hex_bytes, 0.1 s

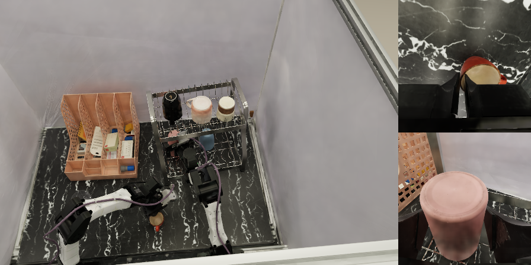R -121 1301 866, -48 -2 88, 88 -1 48, 89. L -192 1369 521, 38 92 9, 37 -6 -93, 5. Camera 1419, 0 82 57, 100 0 0

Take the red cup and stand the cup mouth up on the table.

8008008008008008000007F78047FD800800800FFF
